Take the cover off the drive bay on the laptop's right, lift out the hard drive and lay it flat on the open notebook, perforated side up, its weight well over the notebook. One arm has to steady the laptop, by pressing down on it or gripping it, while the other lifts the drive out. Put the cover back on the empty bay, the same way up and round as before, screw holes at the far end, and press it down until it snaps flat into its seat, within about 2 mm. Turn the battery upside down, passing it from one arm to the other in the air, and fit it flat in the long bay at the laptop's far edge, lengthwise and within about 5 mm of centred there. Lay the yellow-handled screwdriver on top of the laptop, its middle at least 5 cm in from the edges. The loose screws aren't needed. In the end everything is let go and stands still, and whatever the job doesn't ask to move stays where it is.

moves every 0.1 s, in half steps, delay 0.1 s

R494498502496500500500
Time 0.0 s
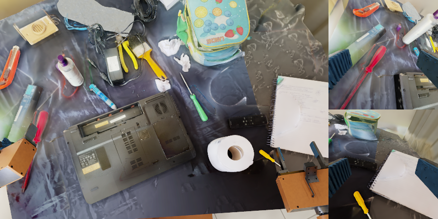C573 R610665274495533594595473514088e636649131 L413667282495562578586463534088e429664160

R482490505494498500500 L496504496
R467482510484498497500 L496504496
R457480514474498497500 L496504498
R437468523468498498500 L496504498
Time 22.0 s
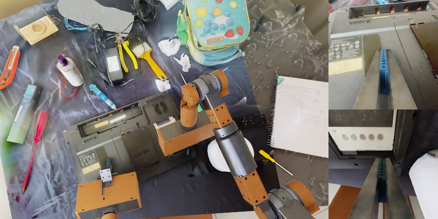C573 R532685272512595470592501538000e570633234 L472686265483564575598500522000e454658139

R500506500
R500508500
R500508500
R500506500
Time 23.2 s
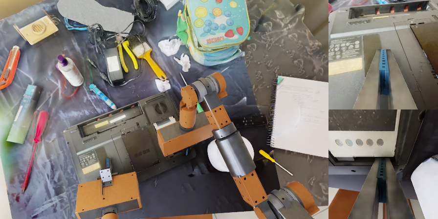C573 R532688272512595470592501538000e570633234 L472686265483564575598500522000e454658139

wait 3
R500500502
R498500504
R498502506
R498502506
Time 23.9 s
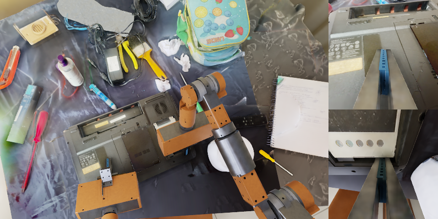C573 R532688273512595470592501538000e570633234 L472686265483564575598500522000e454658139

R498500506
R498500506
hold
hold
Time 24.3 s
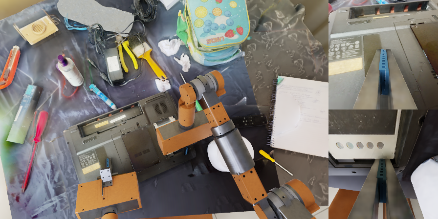C573 R532688273512594469592501538000e569632235 L472686265483564575598500522000e454658139

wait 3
R498500504
R498500506
R498498506
R498500504
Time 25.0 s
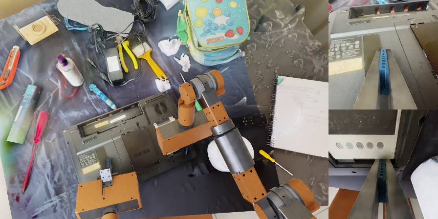C573 R532688273512594468592501538000e569631235 L472686265483564575598500522000e454658139

hold
hold
hold
R500498502
R500498504
R498498504
R498498502
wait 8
R500498504
R500496502
hold
hold
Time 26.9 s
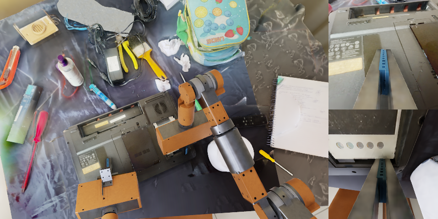C573 R532688273513594469592500539000e569631235 L472686265483564575598500522000e454658139

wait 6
R498498504
R498498504
hold
hold
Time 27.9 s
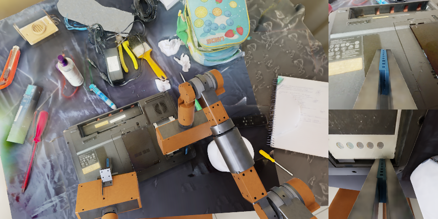C573 R532688273513594469592501539000e569631235 L472686265483564575598500522000e454658139

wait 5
R500496502
R500494502
R498496504
hold
hold
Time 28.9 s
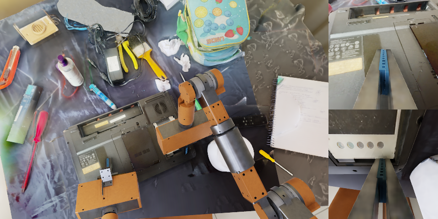C573 R532687273513594469592501539000e569631236 L472686265484564575598500522000e454658139

hold
hold
R500498502
R500496502
R500496502
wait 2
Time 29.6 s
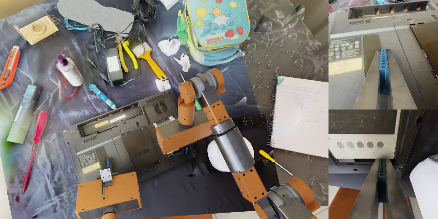C573 R532687273513594469592501539000e569631236 L472686265484564575598500522000e454658139

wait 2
R498498502
R498496504
R500494504
R500494504
hold
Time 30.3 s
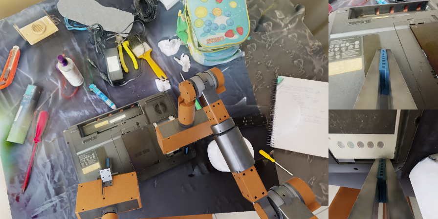C573 R532686273513594469592501539000e569631236 L472686265484564575598500522000e454658139

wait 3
R498496502
R500496502
R500494502
R500494502
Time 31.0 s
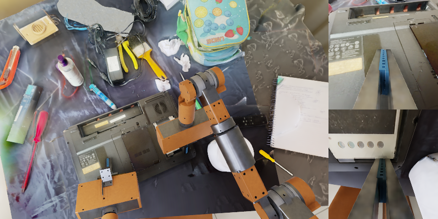C573 R532685274513594469592501539000e569630236 L472686265484564575598500522000e454658139

R498496504
R498498504
hold
hold
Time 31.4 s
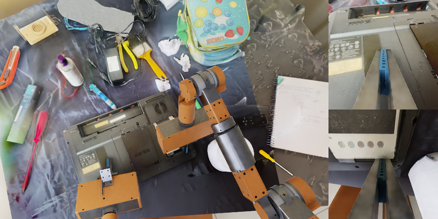C573 R532685274513594469592501539000e569630236 L472686265484564575598500522000e454658139

hold
R500496502
R500494502
R500496502
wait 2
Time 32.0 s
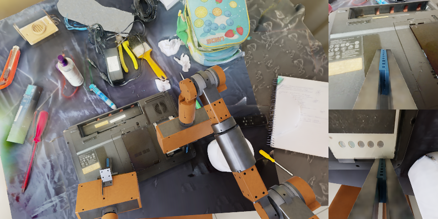C573 R532684274512594469592501539000e569630236 L472686265484564575598500522000e454658139

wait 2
R502500504
R504500504
R506498504
R506498506
R504502504
